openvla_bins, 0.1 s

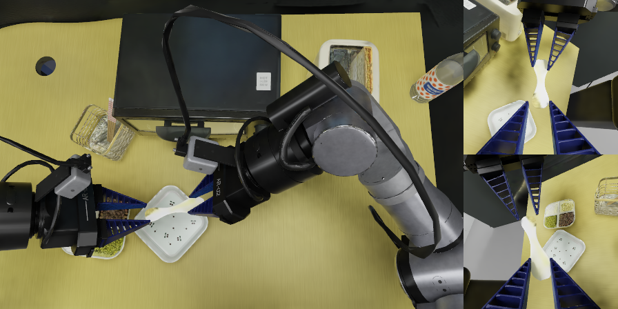R -65 82 554, -74 40 53, -1 -80 59, 28. L -145 96 535, 84 5 54, 32 76 -56, 30. Camera 844, -5 -18 -98

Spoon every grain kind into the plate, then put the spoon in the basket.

128 128 128 128 128 128 0 128 128 128 128 128 128 76
